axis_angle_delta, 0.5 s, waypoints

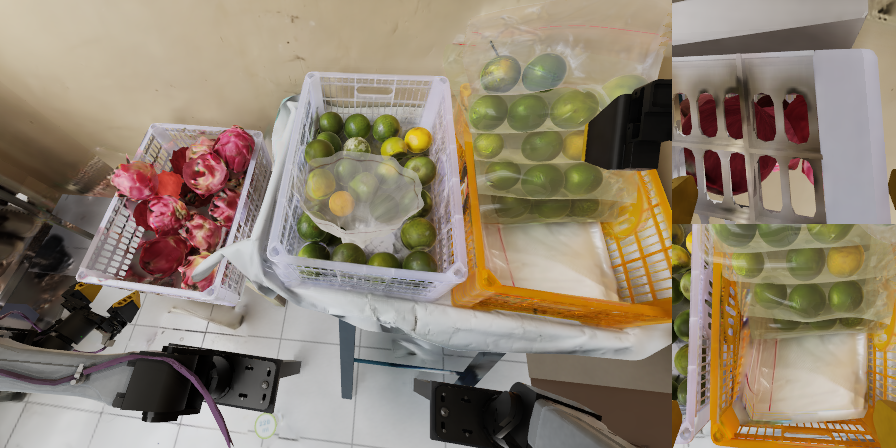R 277 -269 990, 47 2 -88, 3 -100 -1, 93. L 138 587 557, 90 -21 -38, 24 97 2, 93. Camera 58 -5 1238, 40 12 -91, 13 -99 -7

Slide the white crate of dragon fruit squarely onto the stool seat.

right position: 0.0 0.0 0.0
left position: 3.5 -0.9 1.0; rotation: -0.28 -0.95 -0.11 4.4
